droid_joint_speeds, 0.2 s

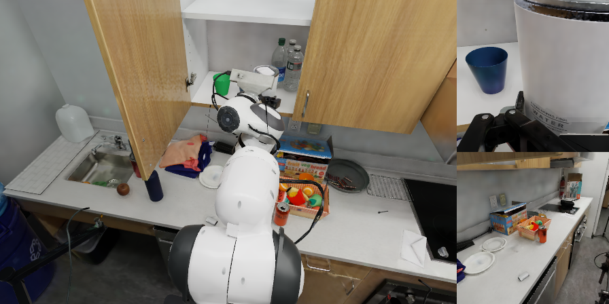R joints -15 -7 15 -110 -66 169 -108, 719 39 625, 93 -18 -31, -19 -98 0, 81. Camera -143 -23 1122, 72 16 -67, 22 -98 0

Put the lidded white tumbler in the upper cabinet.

[0.00, 0.05, 0.00, 0.06, 0.00, -0.01, -0.01, 0.53]
